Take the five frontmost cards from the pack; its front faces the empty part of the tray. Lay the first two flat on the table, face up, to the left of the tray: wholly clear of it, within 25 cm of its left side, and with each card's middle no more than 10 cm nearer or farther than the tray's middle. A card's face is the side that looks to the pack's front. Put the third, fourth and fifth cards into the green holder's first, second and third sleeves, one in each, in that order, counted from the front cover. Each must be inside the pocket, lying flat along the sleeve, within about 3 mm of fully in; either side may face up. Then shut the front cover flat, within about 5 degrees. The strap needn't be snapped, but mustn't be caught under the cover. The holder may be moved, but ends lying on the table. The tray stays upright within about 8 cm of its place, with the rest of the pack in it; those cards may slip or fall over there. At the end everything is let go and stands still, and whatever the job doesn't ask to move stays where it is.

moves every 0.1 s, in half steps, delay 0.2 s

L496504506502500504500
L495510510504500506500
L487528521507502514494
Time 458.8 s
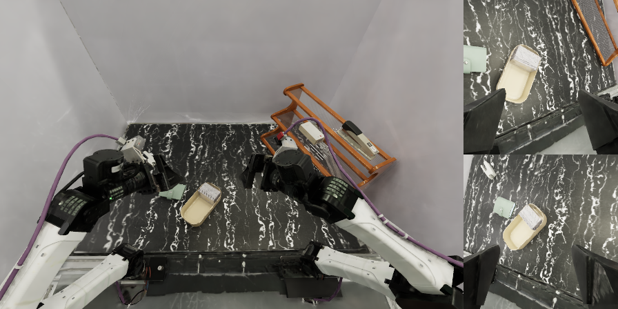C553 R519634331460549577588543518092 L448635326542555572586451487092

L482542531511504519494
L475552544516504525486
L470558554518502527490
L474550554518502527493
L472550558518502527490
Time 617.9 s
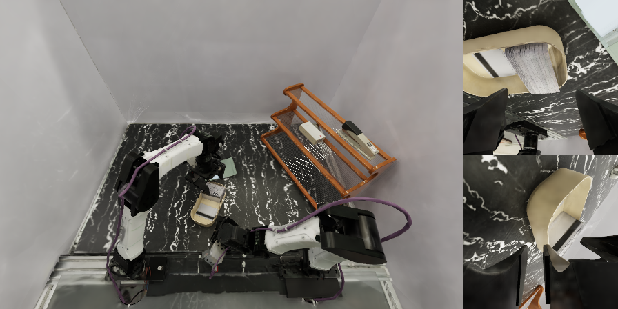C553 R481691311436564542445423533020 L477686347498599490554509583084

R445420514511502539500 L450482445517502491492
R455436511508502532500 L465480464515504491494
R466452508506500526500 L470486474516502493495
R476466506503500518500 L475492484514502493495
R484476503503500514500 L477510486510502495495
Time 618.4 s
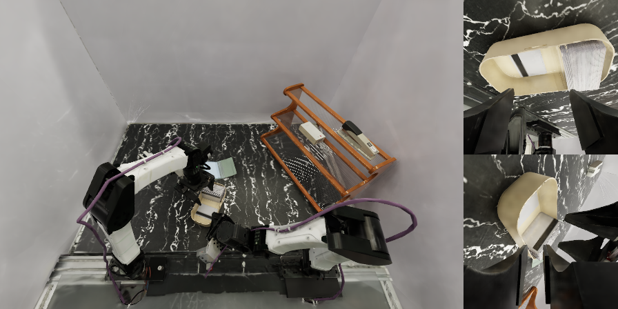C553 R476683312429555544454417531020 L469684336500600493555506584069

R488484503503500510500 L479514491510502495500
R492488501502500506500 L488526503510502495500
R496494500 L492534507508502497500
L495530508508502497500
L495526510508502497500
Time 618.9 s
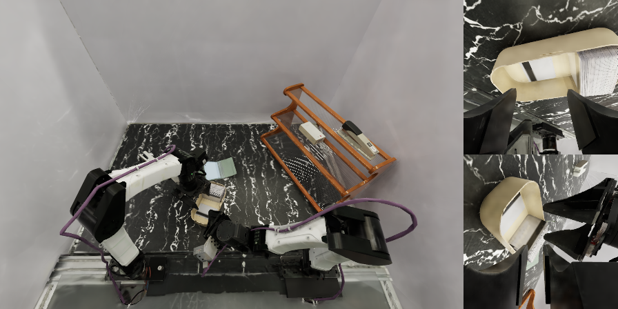C553 R474679313425549545461413530020 L466688332501600495555503584064

L494528506
L492526505502502500500
L492522505
L492520505
R502504500 L490524501
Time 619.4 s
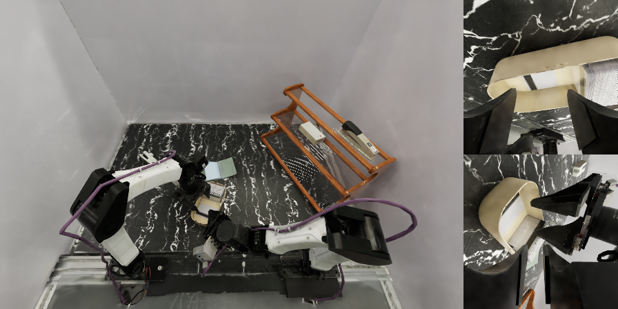C553 R474678313425549545461413530020 L466693332502600497555501584064

R502504500 L488528499
R502504500 L488530499
R502504500 L490524501
R502504500 L492516503
R502504500 L492510503
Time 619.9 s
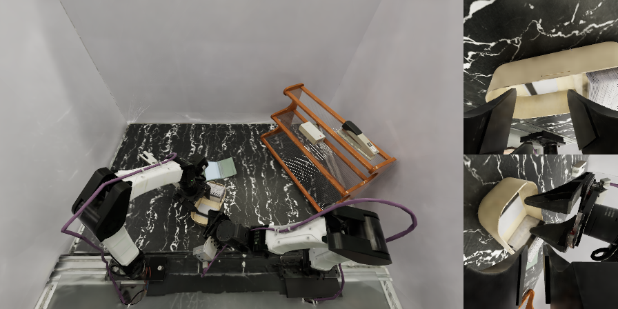C553 R474678313425549545461413529020 L466696332502600497555501584064

R502504500 L492508503
R502504500 L490508501
R502504500 L490510501
R502504500 L492508499
R502504500 L494506498
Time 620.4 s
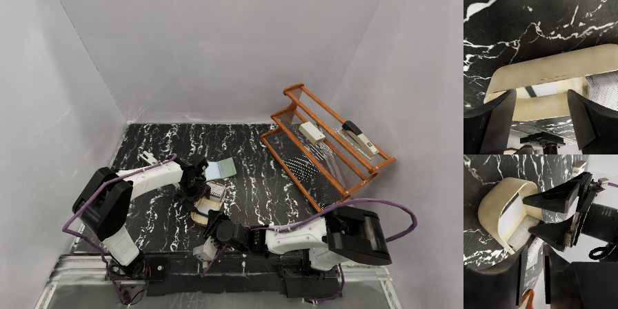C553 R474678313425549545461413529020 L466696332503600498555500584064

R502504500 L496504500
L498502500
L496502500
hold
hold
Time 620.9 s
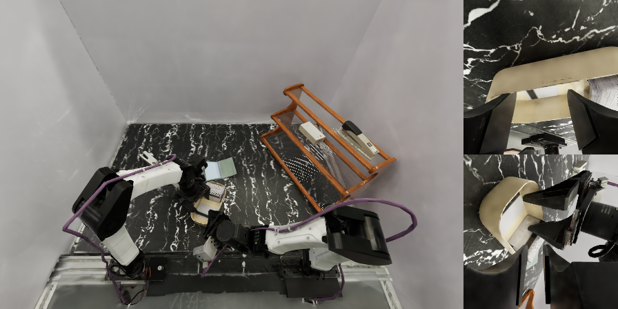C553 R474679313425549545461413529020 L465697332503600498555500583064

R508502495498488498500 L508504493498486502500
R515502489498476494500 L517504489498472502500
R531496490498470496500 L525506480498466502500
R546494493498470496500 L526504476500466502500
R548502493498472496500 L529500478500472502500
R537508491498476494500 L525496486502478500500
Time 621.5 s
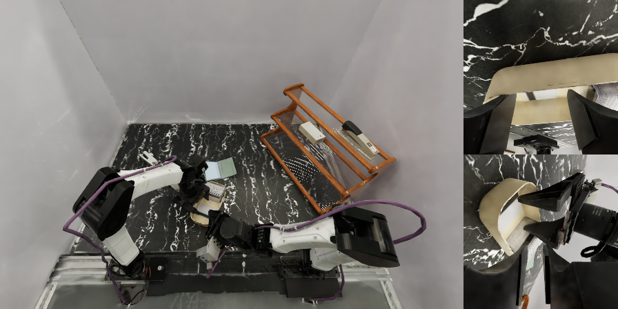C553 R475676312422549539459413526020 L465699331501600496548503588064

R531516490496480494500 L520492495504484498500
R530520492496484494500 L516494495504488498500
R530518494496488494500 L516494493504492500500
R524520492496490496500 L516492495504494498500
R518520493496492496500 L516496497504496498500
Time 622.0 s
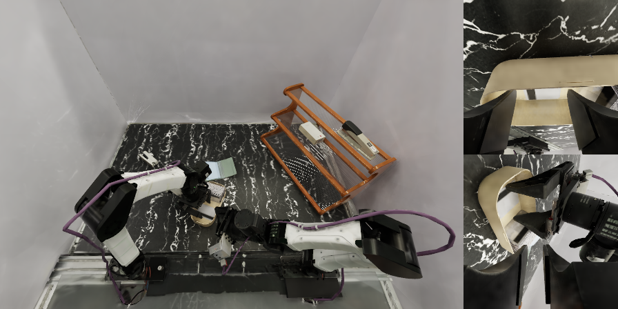C553 R481673312418547532457412521020 L467700328500600495539504592064

R516524493496496496500 L512502497
R514524497496498496500 L512506497
R514522497496498496500 L512504497
R514520497496498496500 L512500497
R514520497496498496500 L512496497
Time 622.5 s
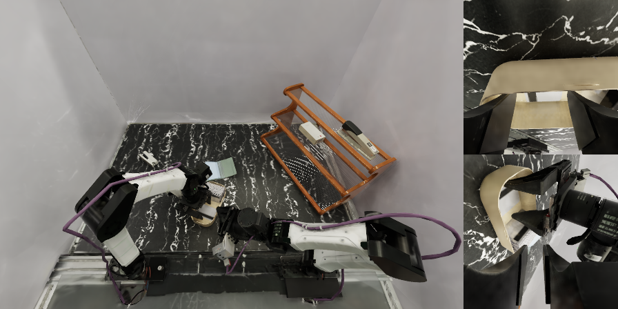C553 R482672312417547530457412520020 L468701327501600496539504592064

R514520497496498496500 L512496497
R512518497 L512496497
R506512496 L512496497
R500504496 L510496497
L508496499
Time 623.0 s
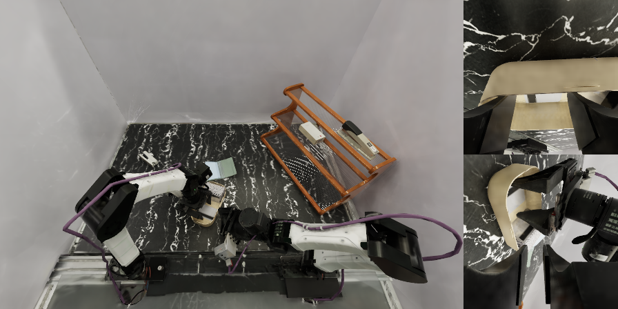C553 R484675312418549530455413521020 L468702327501600496538503592064

L504496502
L502496502
L502496504
L502496502
L502496502
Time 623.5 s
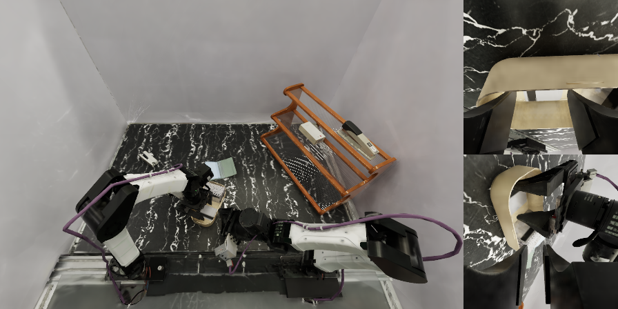C553 R484675312418549529455413521020 L469702327501600496537503593064

L502496502
L502496502
L502496502
L502496502
L502496502
L500502504500500500500
L498510506498500500500
L498510506
L498514504
L496520502
L494524498
L490526495
L487528491
L485526487494500502500
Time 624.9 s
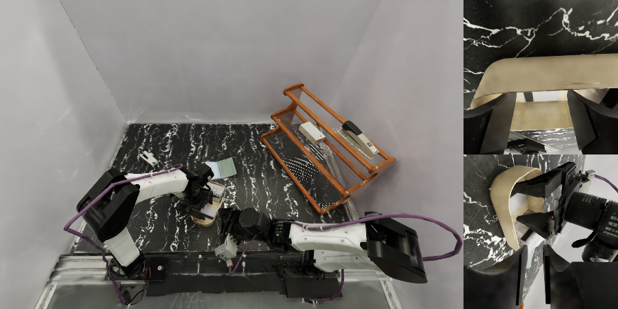C553 R484675312418549529455413521020 L470702328502600498537501593064

L487522487492500505500
L487520489492500505495
L487518489492500505495
L487516489494500502495
L487516489494500502500
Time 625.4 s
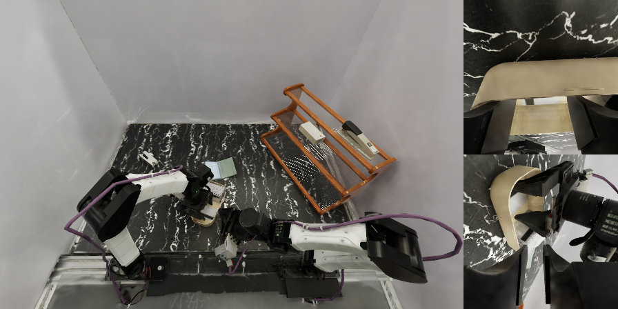C553 R484675312418549529455413521020 L469703327502600498537501593061

L489516489494500502500
L491512493
L491512493
L491512493
L491512493
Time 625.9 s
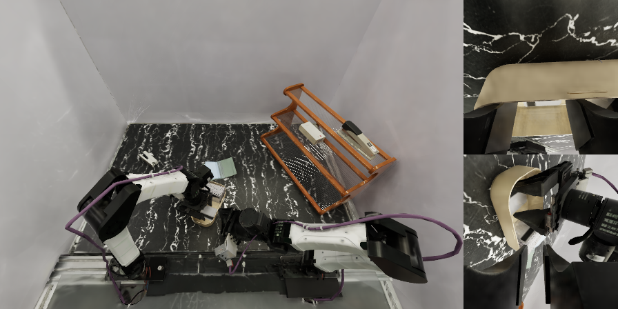C553 R484675312418549529455413521020 L469704327502600497537502593058

L491512493
L491512493
L491510493
L491510493
L491512493496502504495
L491512493496502504495
L493512492496502504495
L492510495
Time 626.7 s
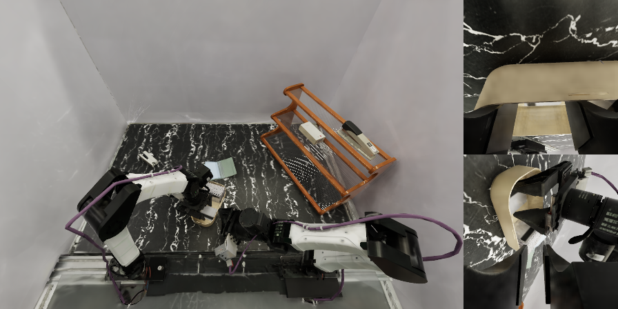C553 R484675312418549529455413521020 L469704327503600496537503593055

L492510495
L492510495
L492510495498500504495
L492510495498500504495
L492510495498500504495
L492510495498500504506
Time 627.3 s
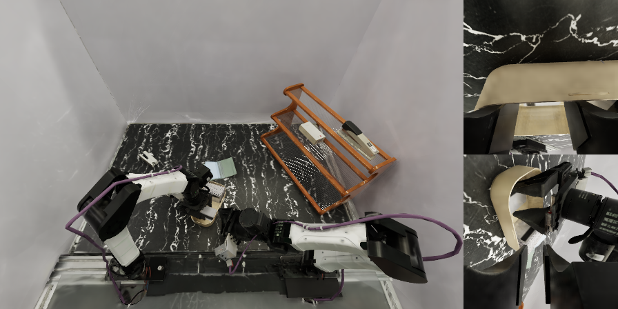C553 R484675312418549529455413521020 L469704327503600496537503593054

L492510495
L492510495
L492510495
L492510495
L492510495
L492510495
L492510495
L492510495
L492510495
L492510495
L492510495
L492510495
L492510495
L492510495
L492510495
L492510495
L492510495
L492510495
L494508494
L497504492496502506500
L498500494496502506500
L500496496496502506500
L500490496496502506500
L500484498496502506500
L500478498
L500470500500500504500
L502462500
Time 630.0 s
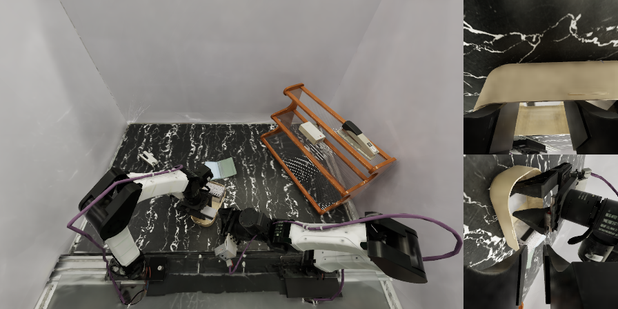C553 R484675312418549529455413521020 L469704327502600495537504593053

L504456502
L504456506
L509458511506500498500
L513460513508502495500
L515462515508500495500
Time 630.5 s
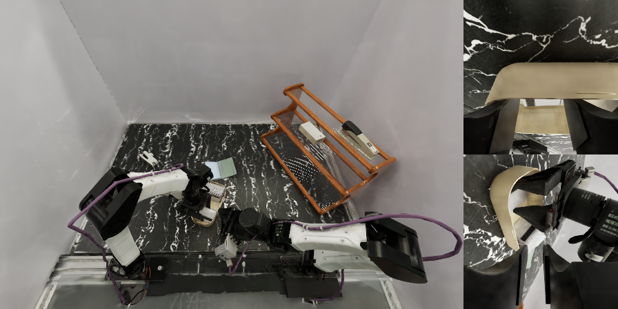C553 R484675312418549529455413521020 L468703325499600491537508593053

L515462515510502495500
L515462517510502495500
L515466515510500495500
L511472509508500495500
L506484504
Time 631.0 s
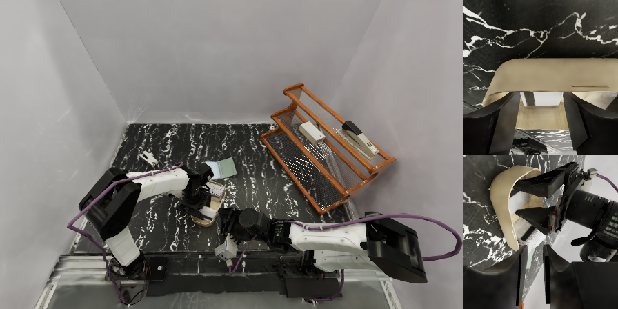C553 R484675312418549529455413521020 L468701326499600493537507593053

L502496498
hold
hold
hold
hold
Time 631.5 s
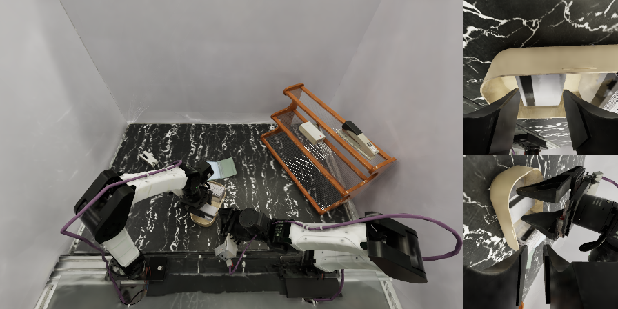C553 R484675312418549529455413521020 L469698327501600495538504593053

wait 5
L496490494496500502500
L489478489494500504500
L489456489492500505500
L491438491494500504500
L496424496
R500502498 L496420494498500500500
L490432497498502498500
L486442499496504496500
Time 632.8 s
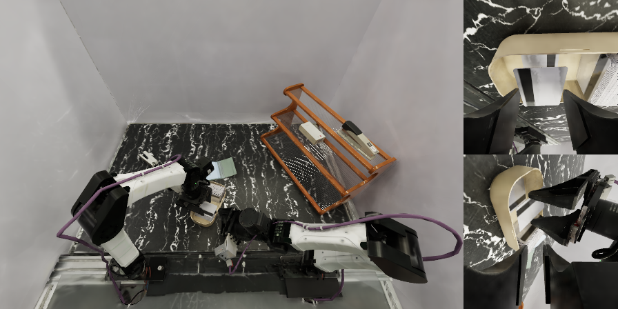C553 R484675312418549529455413521020 L469690327500600494538506593053

R500500500 L474458502493506488500
L468466502491510481500
R490496505500500502500 L446470508488510473500
R481490509 L434474505486514469500
R457478519500500506500 L422480499482514467500
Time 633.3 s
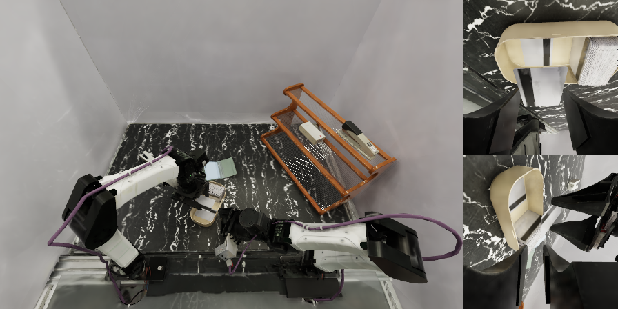C553 R484675312418549529455413521020 L466681330506600494538503592053

R438464524503500508500 L421484495480516465500
R424458529503498510500 L423484493482516465500
R418454534505500510500 L427482493481516463500
R418454536505500510500 L429484495481514463500
R418454538505500510500 L432484499481512463500
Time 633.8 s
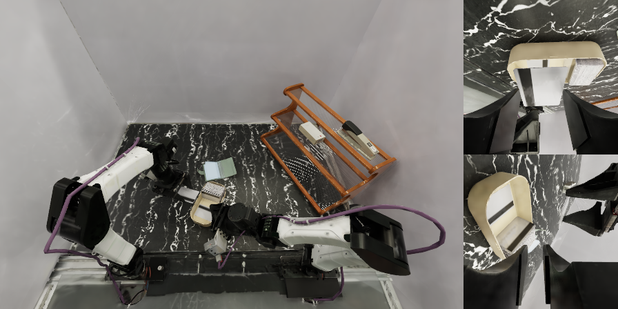C553 R473671316417548529456413521020 L448677335522597488538503593053

R448468528505500508500 L460488499488512471500
R450468528505500508500 L472486504492508474500
R452470525504500506500 L480486505494506478500
R454472523504498506500 L484488507495502480500
R457478523504498506500 L489494509495500486500
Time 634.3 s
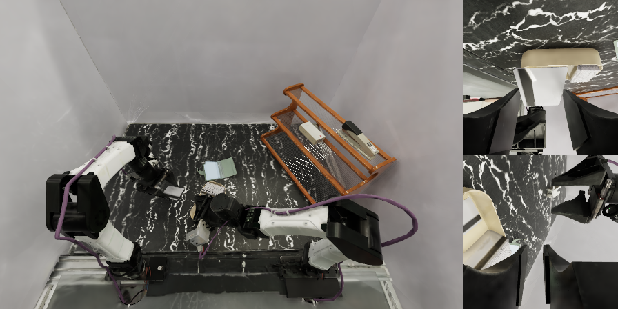C553 R461665321416545530460411520020 L437677336533593482539504592053

R465490520 L498496504495500488500
R473494516 L504494502495500490500
R471500514 L504494502495500490500
R477504512 L504494502497500490500
R475508512 L504494502497500490500
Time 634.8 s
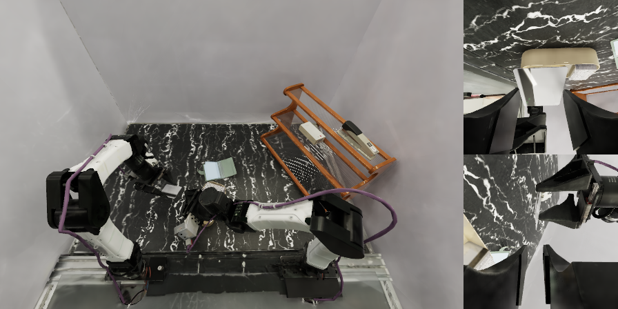C553 R453663324415542531462409519020 L435676338535592481539504592053

R479504512 L504494502497500490500
R481498511 L504494500497500490500
R481494509504498506500 L502496500498500494500
R479494510504498506500
R481498509504498504500
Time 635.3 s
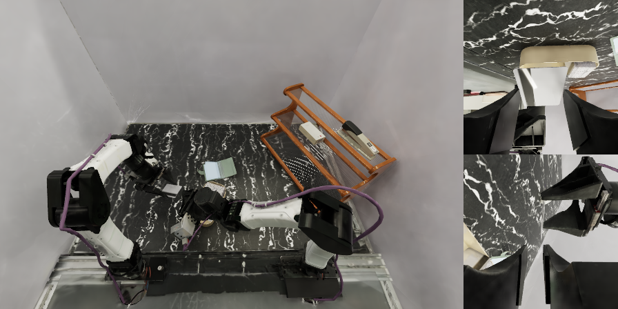C553 R449666326415544531461410520020 L435676338538590480539504592053

R481498509
R485494509
R488490507504498506500
R494488504504498506500
R494488504504498504500
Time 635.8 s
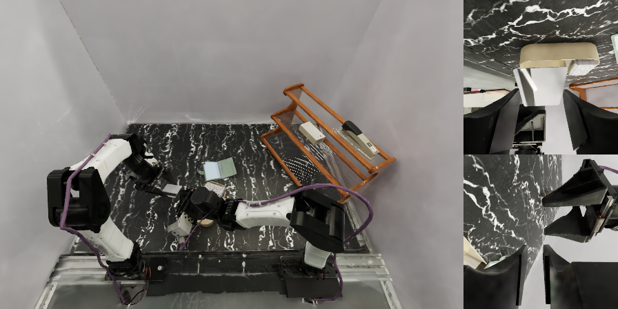C553 R447668327415544530461410520020 L436675338539590480539504592053

R496492504
R496492504
R496492504
R498494502
R498496502
hold
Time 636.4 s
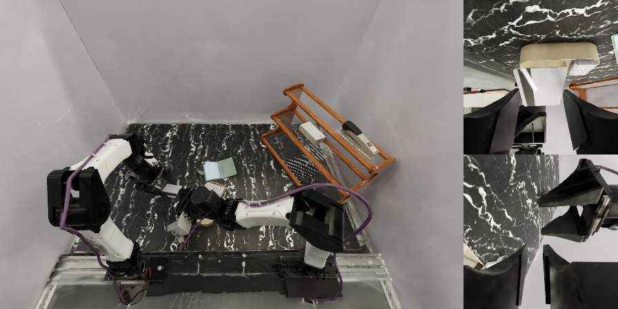C553 R447666327415542531462409519020 L436675338539590480539504592053

hold
hold
hold
R492502503
R486506505
R482508507
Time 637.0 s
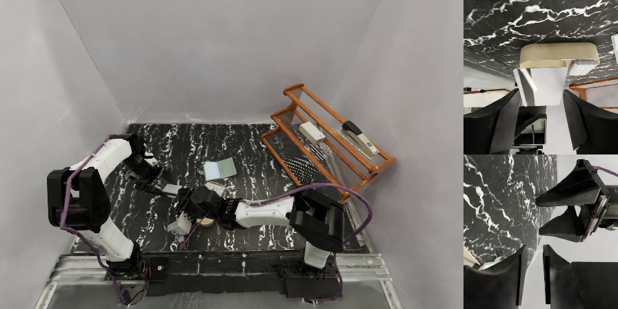C553 R446666327414541530462409518020 L436675338539590480539504592053

R484510507
R488508505
R488506505498500502495
R486504507498500502495
R486506507
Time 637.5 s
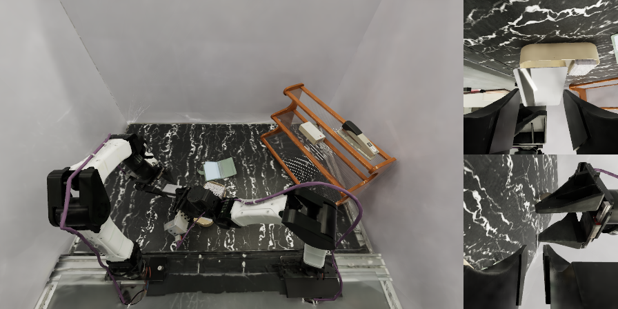C553 R443667329414542530462409518019 L436675338539590480539504592053

R490504505500500500495
R496502500500500500495
R500500498500500500494
hold
hold
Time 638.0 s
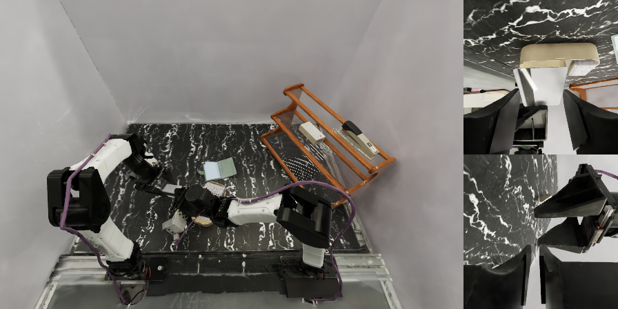C553 R441668330414541530462409518010 L436676338539590480539504592053

hold
hold
hold
R500500498500500500494
R500500498500500500494
hold
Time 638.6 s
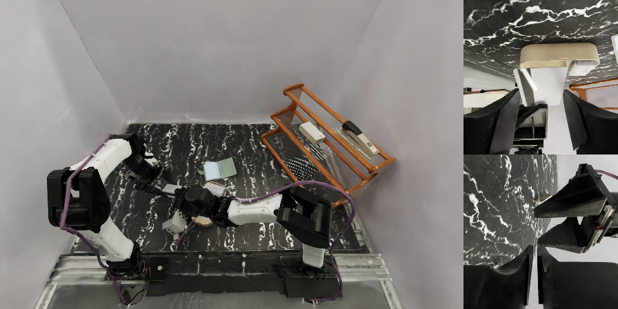C553 R441668330414542530462409518004 L436676338539590480539504592053

R500496500
R500496500
R500496502
R500496500
R500496502
R500496500
R500496500
R500496500
R500496500
R500496502
hold
hold
R500496500
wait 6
L500500500500500500514
L500500498500500500506
L500500498500500500513
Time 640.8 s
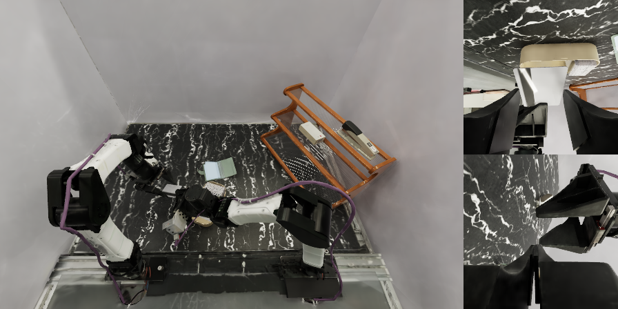C553 R441668330414542530462409518000 L435676338539590480539504592054

R506510498 L500500498500500500505
R506514498496502494500 L500500494498500498506
R508514497496500494500 L499498492496502498500
R508514497496500494500 L493484490
R508514497496500494500 L489470489494502498500
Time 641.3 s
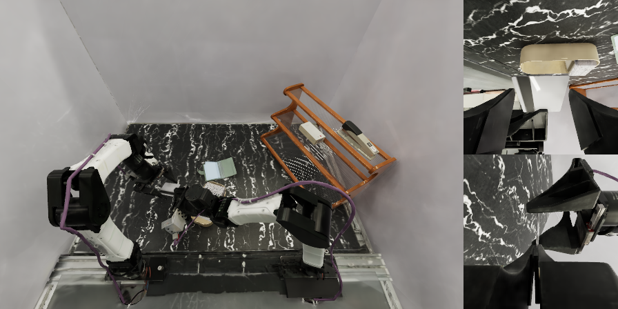C553 R441667330413539531465408517001 L435676338539590480539504592068

R506512498498500494500 L477458492494502500500
R504510498 L468452494496502502500
R504506498496502498500 L451462487501506512500
R502504500 L440474478505510520500
R504504500488506501500 L425484465510514527500
R504506500482510503500 L413482456516518533500
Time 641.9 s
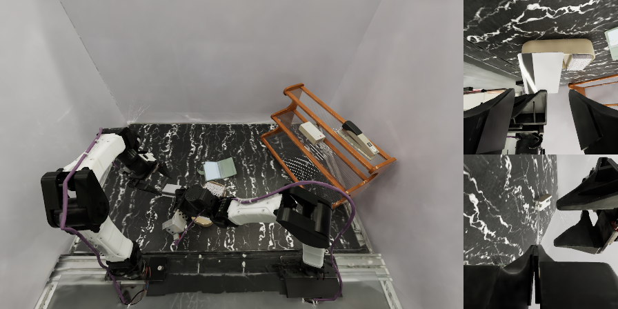C553 R441669330414542530462409518001 L430670338536591481540504592068

R502504498480510503500 L425480459516516529500
R498496500478510508500 L433484455512514527500
R496488502477512510500 L441492456506514524500
R492482503475514512500 L439498456504512524500
R488476505473514514500 L435496456506512526500
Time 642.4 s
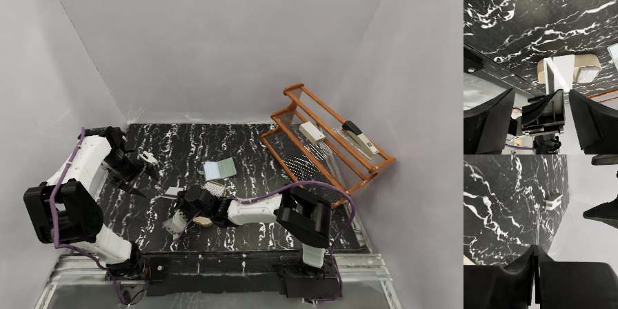C553 R443672329416546530462412529001 L419667335521597489545501590068

R486472505469518516500 L424492451510514529500
R486470505465520516500 L414488450514516533500
R488472505467518514500 L421490457512514531500
R488472507463520517500 L419490462514514533500
R491474509459522517500 L417492462514514535500
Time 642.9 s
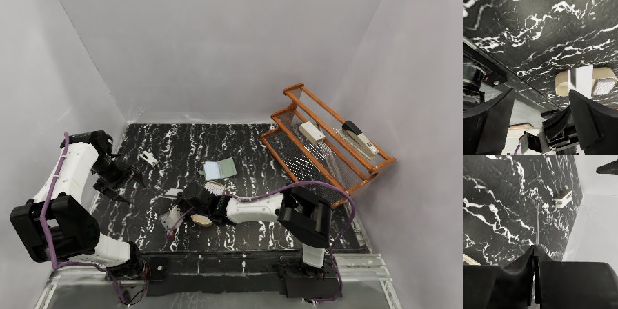C553 R442671330417547530471418548001 L405664327505600495549502587068

R491476509453526519500 L425496465512510529500
R489474509451528519500 L438494470512506525500
R487478509449530520500 L463498485507504518500
R486482507449530518500 L479502493503502510500
R487488509447530518500 L488504497502502506500
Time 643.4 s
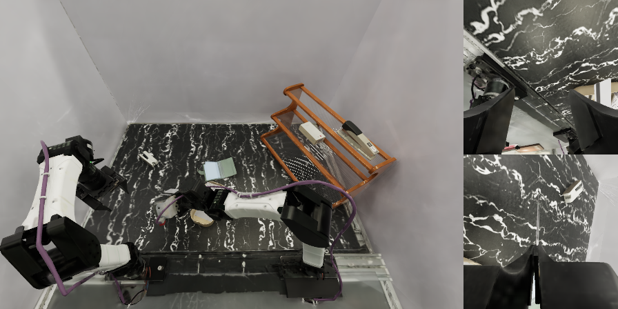C553 R442668332418548531484429568001 L396663321492600501551504586068

R489496509447530516500 L490504499502500506500
R489504511445530516500 L490504499502500506500
R487510511445530514500 L490504499
R485518511445530514500 L490504499
R483524511445530512500 L490502499
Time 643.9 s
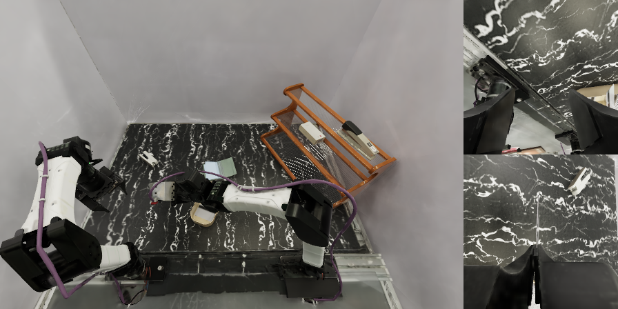C553 R442662336418547532508453588001 L395663320490600501551504586068

R483528511445530512500 L492498501
R483528511445530512500 L494498500
R483524513447532512500
R483524513447532512500
R481524513447532512500
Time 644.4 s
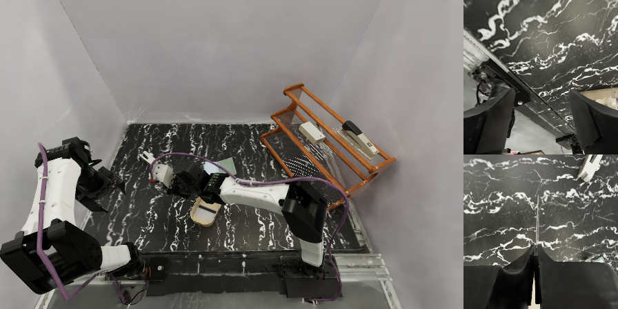C553 R441664338420550533525479594001 L394663320488599502551504586068

R481526513447532512500
R481528515447532512500
R481528515447532512500
R481528515449534514500
R479528515449534514500
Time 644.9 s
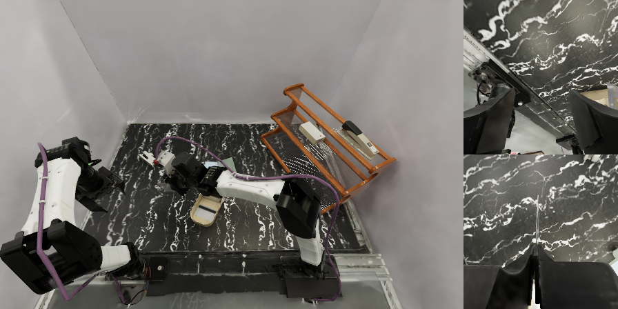C553 R440666342422553533546512588001 L393663320488599502551504586068

R479528515449534514500
R477528520449534514500
R477528520449534514500
R479530519449534512500
R479532519449536512500
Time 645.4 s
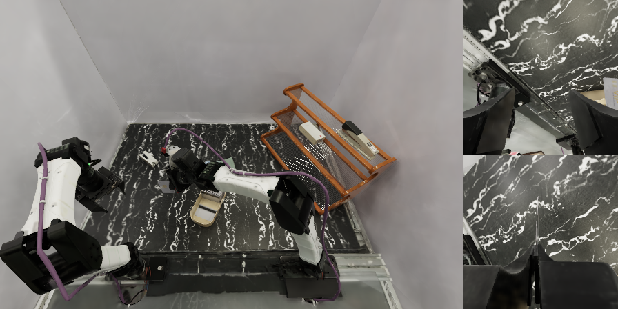C553 R439669344424556533559537572001 L393663320488599502551504586068

R479532519451536511500
R479534519451536511500
R477534522451536511500
R477534522451536513500
R478536524451538513500
